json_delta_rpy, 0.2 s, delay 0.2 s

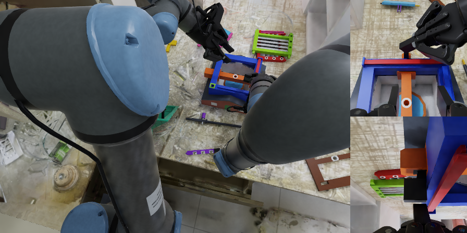R 607 -104 140, 79 -6 -61, 8 100 1, 1. L 607 27 230, -6 -71 -71, -100 8 0, 40. Camera 91 7 885, 36 21 -91, 23 -96 -13

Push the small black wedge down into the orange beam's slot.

{"right": {"position": {"x": 0.1, "y": 0.1, "z": -1.3}, "grip": 0.00}}
